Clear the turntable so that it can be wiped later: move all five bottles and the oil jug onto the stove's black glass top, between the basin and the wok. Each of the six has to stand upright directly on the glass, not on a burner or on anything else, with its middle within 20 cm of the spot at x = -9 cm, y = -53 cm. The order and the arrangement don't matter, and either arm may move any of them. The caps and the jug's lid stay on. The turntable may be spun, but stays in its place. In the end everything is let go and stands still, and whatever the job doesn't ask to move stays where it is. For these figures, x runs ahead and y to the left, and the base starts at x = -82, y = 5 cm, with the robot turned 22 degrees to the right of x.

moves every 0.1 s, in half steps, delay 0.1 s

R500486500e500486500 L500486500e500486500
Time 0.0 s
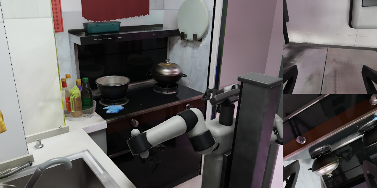C520 R600640610449560561414458470089e685668556 L511714549498600505559505420089e501628470

R497474500e500472503 L501478493e501474498
R496482499e499480502 L499484494e500480497
R493500499e494494498 L501498493e496492499
R496502499e494500495 L503506490e496498499
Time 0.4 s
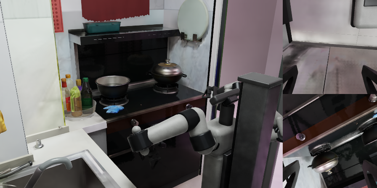C520 R600637610449560562414459470089e685665557 L511710550497600506559507420089e501626470

R496502499e494500495 L504508488e496500499
R496500499e494500495 L504510488e496500499
R496500499 L504508488
Re494500495 L502506491
Re492502494 L500502497
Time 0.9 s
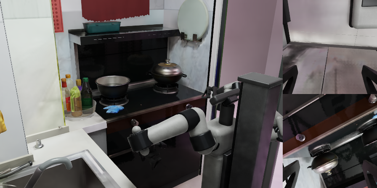C520 R600637610449560561414459469089e685665557 L511711549498600505559505420089e501626470

Re492502494
Re492502494
R500486500e500486500 L500488497e500486500
R500472500e500472500 L498472499e500472500
R498468499e498466499 L493460505e499464502
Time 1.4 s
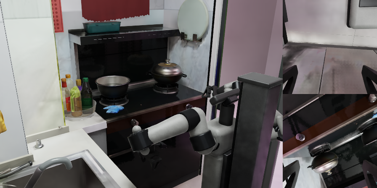C520 R600633610449560562415458470089e686663557 L512709548500600504560503420089e502624470

R497472500e498464493 L495458506e495462503
R502462501e496458492 L499458502e492458504
R500460500e497456488 L498456503e492458504
R500470500e498466486 L498468503e490468503
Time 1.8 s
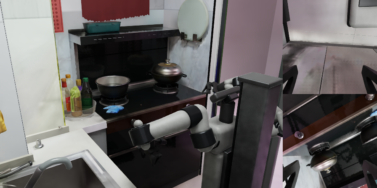C520 R600629610449561561414458470089e686658559 L512704548499600504560504420089e503618470

R500470500e496468489 L500468500e492468504
R501470498e497466490 L499464504e492466504
R500462500e498458486 L495456506e491460505
R500470500e498466486 L498468503e489470504
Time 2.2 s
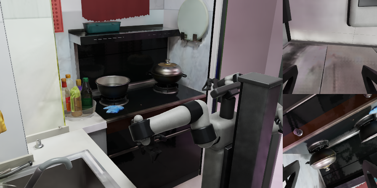C520 R600623610449561561414458470089e686652559 L512698548499600504559504420089e503612470

R502468501e497466488 L499468502e492468504
R501468498e497466488 L500464503e492464504
R503460500e496460492 L499454504e492458504
R502460501e497458488 L495454506e492458504
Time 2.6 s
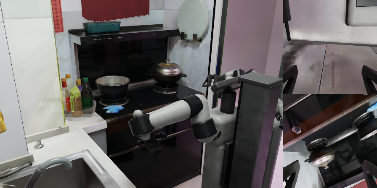C520 R600619610449561561414458470089e686647558 L512693548499600504560504420089e502608470

R500456500e497454488 L499456502e491456505
R500456500e497454490 L499452504e492454504
R502460501e497456488 L497452508e491456505
R502470501e498466486 L500468503e491468505
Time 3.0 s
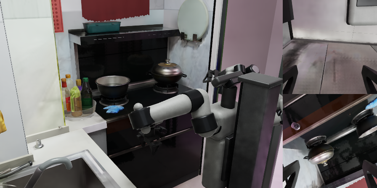C520 R600611610449561561415458470089e686640558 L512686548499600504560504420089e503600470

R501470498e496468489 L499468502e492468504
R501468498e497466490 L498464503e492466504
R502460501e496460492 L500456503e493458502
R502458501e497458490 L495454506e492458504
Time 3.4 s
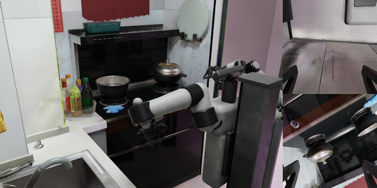C520 R600606610449561560414458470089e686634558 L512680548499600504559504420089e502594470

R500456500e497454490 L498454503e492456504
R502454501e496456492 L500454503e492454504
R502460501e496456489 L498452506e492456504
R502456501e497454488 L496452505e492454504
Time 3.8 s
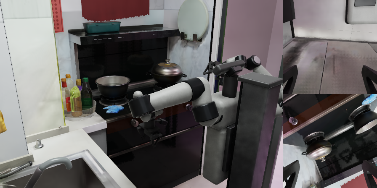C520 R599600610449561560415458470089e686628558 L512674548499600504559504420089e503588470

R502454501e497454490 L500454503e492456504
R503458500e497456488 L497452508e491456505
R501468498e497466488 L502470501e491470505
R500468500e497468490 L500468503e492468504
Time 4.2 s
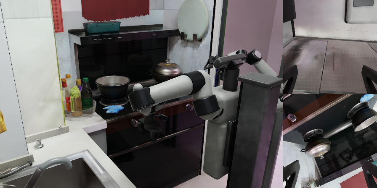C520 R600592610449561560415457470089e686620558 L512667548499600504560503420089e503581470

R500468500e497466490 L500464503e492466504
R500462500e497458488 L498456506e491460505
R501470498e498466486 L499468504e489470504
R501468498e497466488 L500468503e491468505
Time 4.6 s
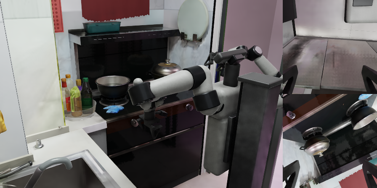C520 R600587610448561560415458470089e686615559 L512662548499600504560503420089e503576470

R501468498e496464489 L499464504e492466504
R502470501e496470492 L498466503e493468502
R502484501e497482490 L496478505e492482504
R500492500e498488486 L499490504e489492504
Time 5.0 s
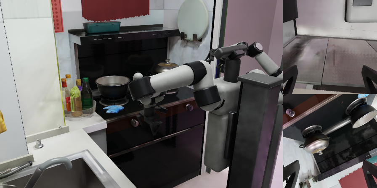C520 R600583610449561561414458470089e686612558 L511657548498600504560504420089e503572470

R501496498e498490483 L500494503e489496504
R501494498e498490483 L502494504e488496506
R501492498e496492489 L504494501e492494504
R502496501 L499492504
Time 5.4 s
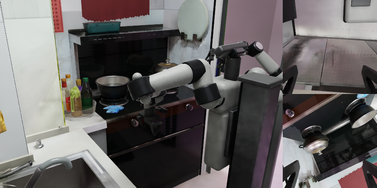C520 R599583610449561560415458470089e686611558 L512658548499600503559503420089e502572470

hold
hold
hold
hold
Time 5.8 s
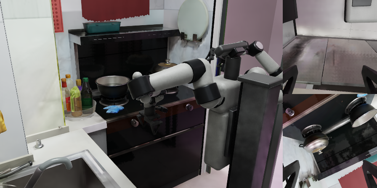C520 R600582610449561561414458470089e686610558 L512657548499600504559504420089e502571470

hold
hold
hold
R497498500e499498502
R496496502498498503500e499498504
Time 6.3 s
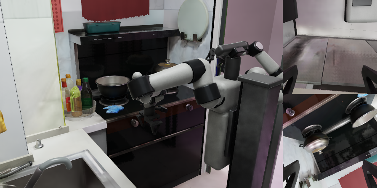C520 R600583610449561561414458470089e686610558 L512657548499600504559504420089e502571470

R493494502495496506500e498498506
R488492503493496509500e497498510
R485490503490494513500e494498513
R481488505486492514500e495498516
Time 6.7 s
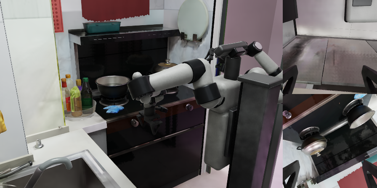C520 R598583611445561557417454469089e685611559 L511657548499600504559504420089e502571470

R478484505484492518500e494498521
R475480506484490520500e493498522
R472476506481488524500e491498524
R471472508479488524500e491496528
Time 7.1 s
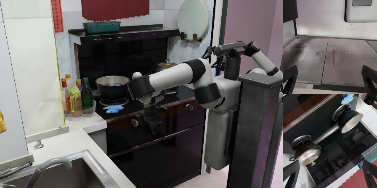C520 R592582612433559544427439469089e684611564 L511657548499600504559504420089e502571470

R470468509477488525500e489496530
R467464507475488529500e488494531
R465460508474488530500e487494533
R466456511472486529500e486492534
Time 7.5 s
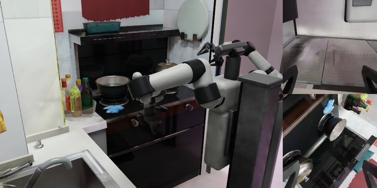C520 R585577614419552527442422476089e681611570 L511657548499600504559504420089e502571470

R467452512471486531500e484490536
R466448514470488532500e484488536
R463448514468486531500e482486536
R465446518466488530500e480484538
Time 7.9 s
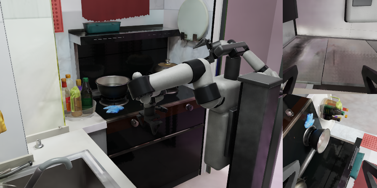C520 R578570616409540509460409488089e678609576 L511657548499600504559504420089e502571470

R465444518465488528500e482482536
R465442518464488530500e480480535
R463446524462490526500e480478535
R463448524461492523500e478474534
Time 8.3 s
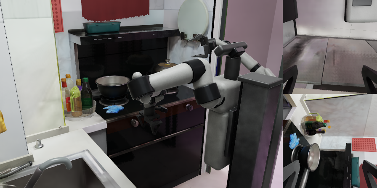C520 R569562620402521492478403511089e674606583 L511657548499600504559504420089e502571470

R462448526461494523500e479472530
R461454527460494522500e479472530
R459462529458494518500e479470527
R459466529459496516500e480468525
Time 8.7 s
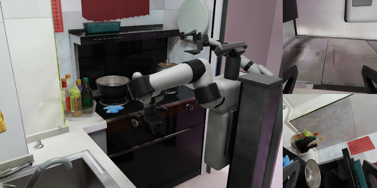C520 R560555625402502483491408539089e670602590 L511657548499600504559504420089e502571470

R458472528459498513500e480466522
R453482527460500509500e481464521
R455490525461502505500e481462518
R454496523460502502500e480462515
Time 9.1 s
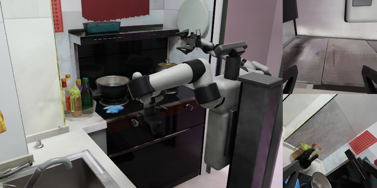C520 R549553631402488483497427568089e665595595 L511657548499600504559504420089e502571470

R455506521462504500500e482460514
R455516518463504499500e484462510
R459522516464506494500e484460508
R462528513466508491500e486460504
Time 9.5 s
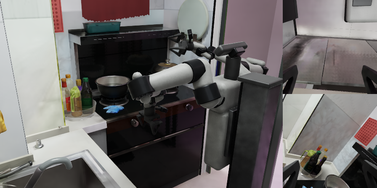C520 R540558633402486488498446584089e662589597 L511657548499600504559504420089e502571470

R465534508470508489500e488460503
R470544509470510486500e490462500
R475548506471512485500e491464498
R480550502475512483500e492464497
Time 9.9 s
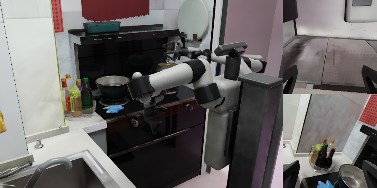C520 R533569634400493496499467594089e660582597 L511657548499600504559504420089e502571470

R486556502476510481500e494466495
R493556502478512483500e495468493
R498558499481512482500e496470492
R502558497484512482500e496470492
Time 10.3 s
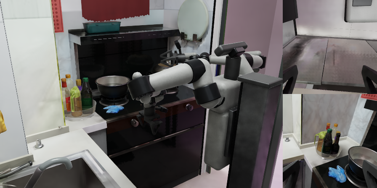C520 R529584633400507504503485599089e658575596 L511657548499600504559504420089e502571470

R507556501485512480500e497472490
R510552500486512482500e497474490
R513546500488512483500e499476492
R516546500490510484500e500480490
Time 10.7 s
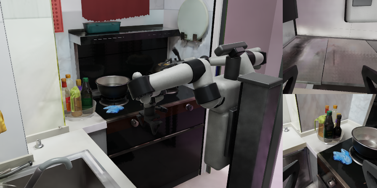C520 R531597631403521511510495599089e658571594 L511657548499600504559504420089e502571470

R517540501491510485500e502482491
R519536502493510487500e501484493
R516530500493508489500e501486493
R514524501495506491500e501488496
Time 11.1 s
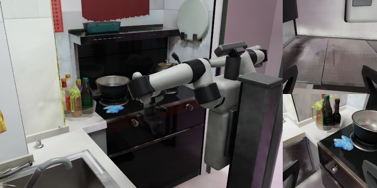C520 R533604630405529514514498599089e658568593 L511657548499600504559504420089e502571470

R512516507496504492500e501492496
R509508507498504496500e500494497
R507504508e501496498
R503502505
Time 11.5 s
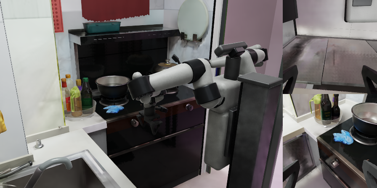C520 R535608629407534515516499599089e658567592 L511657548499600504559504420089e502571470

R503500505
R503502505
R503500505
R503500505
R502500504
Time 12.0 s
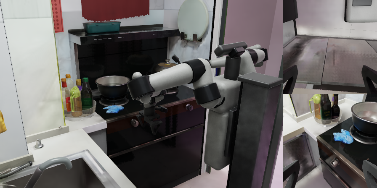C520 R535608630407534515516500599089e658567592 L511657548499600504559504420089e502571470

hold
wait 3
B505500504
B510500507
B515500510
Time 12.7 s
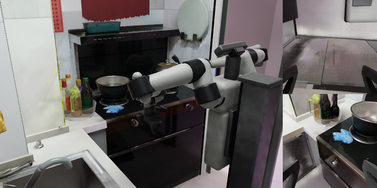C520 R535608630407534515516500599089e657567593 L511657548499600504560504420089e502571470

B518500511
B520500512
B520500512
B520500512
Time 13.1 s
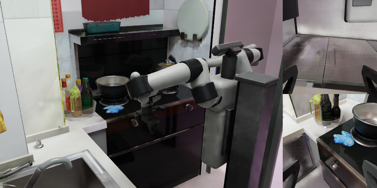C520 R529608632407534513514500599089e653567597 L508657549499600504561504421089e500571471

B520500512
B520500512
B519500512
B519500512
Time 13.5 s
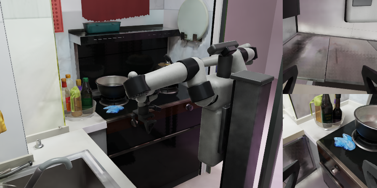C520 R522608635406534511511500599089e646567603 L503657551499600504564504423089e498571472

B519500512
B519500512
B520501512
B520501512
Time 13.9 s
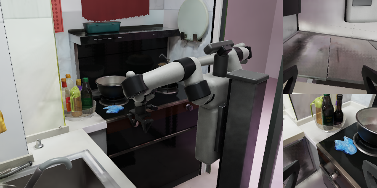C520 R516608636406534508508500600089e641567609 L499657553498600504566504425089e496571474

B520501512
B520501512
B520501512
B520501512
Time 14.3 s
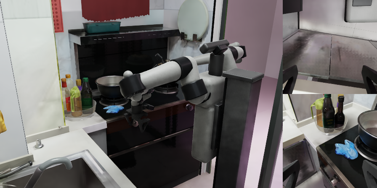C520 R510608638406534506506500600089e636567613 L495657554498600504567504426089e494571475

B520501512
B520501512
B520501512
B520501512
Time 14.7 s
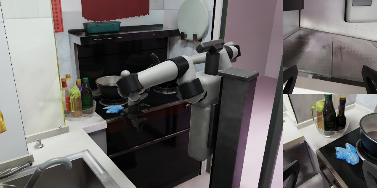C520 R503608640406534503504500600089e630567618 L491657555498600504569504428089e491571476

B519501512
B519501511
B519501511
B520501512
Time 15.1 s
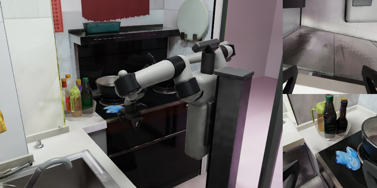C520 R497608641406534501501500600089e624567623 L486657556498600504571504430089e489571477

B520501512
B520501512
B520501512
B520501512
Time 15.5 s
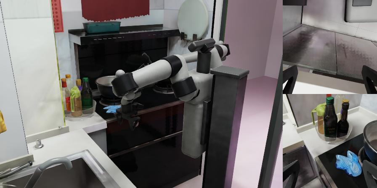C520 R489608643406534498498500600089e617567628 L481657558498600504573504432089e486571479

B520501512
B520501512
B520501512
B520500512
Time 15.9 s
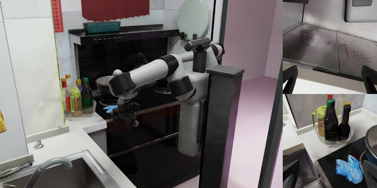C520 R484608644406534496496500600089e611567632 L477657558498600504575504434089e484571480

B520500512
B520500512
B520501512
B520501512
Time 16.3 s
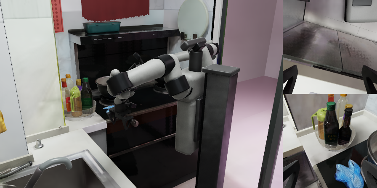C520 R477608645406534494493500600089e605567636 L473657559498600504576504436089e482571481

B520501512
B520501512
B520501511
B520501511
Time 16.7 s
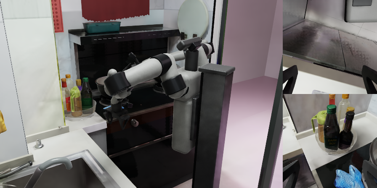C520 R469608645406534491490500600089e597567641 L468657560498600504578504438089e479571482

B519501512
B519501512
B519501512
B520500512
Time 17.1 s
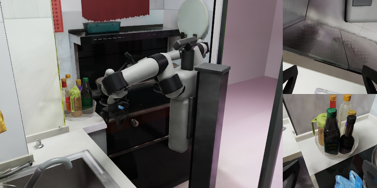C520 R463608646407534489488500599089e591567645 L463657560498600503580504440089e477571483

B520500512
B520500512
B520501512
B520501512
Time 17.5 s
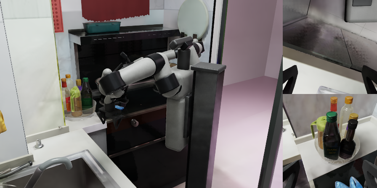C520 R457608646407534486486500599089e585567648 L459657561498600503581504442089e474571484

B520501512
B520501512
B520501512
B520500512
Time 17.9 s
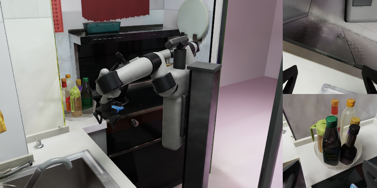C520 R450608647407534484483500599089e578567651 L455657561498600503583504444089e472571484

B520500512
B520500512
B520501512
B520501512
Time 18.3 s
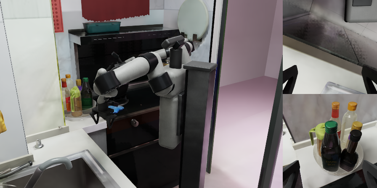C520 R443608647408534482480500598089e571567655 L450657562497600503584504446089e469571485

B520501512
B520500511
B520500512
B520500512
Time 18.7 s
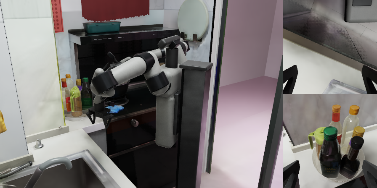C520 R437608647408534479478500598089e564567658 L446657562497600503585504448089e467571486

B515501508
B510501504
B506501502
hold
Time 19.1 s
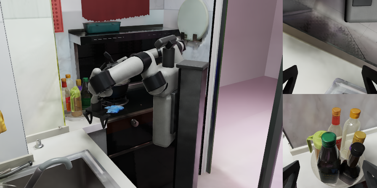C520 R432608647409534478476500597089e559567660 L442657562497600503586504450089e465571486

hold
hold
hold
R474510489500500500469
R447522478500500500469
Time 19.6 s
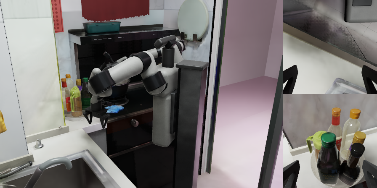C520 R431608647408534478477500597082e557568661 L442657562497600503586504450089e464571486

R418534462497498499483
R405542458
R420534466
R443522470
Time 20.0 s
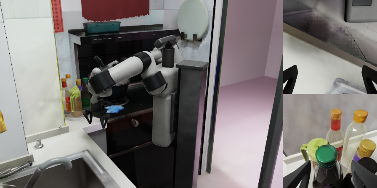C520 R415614642409534478477501597057e543576662 L442657562497600503586504450089e464571486

R469510485
R485504497
R496502500503500501460
R498500501503500501460
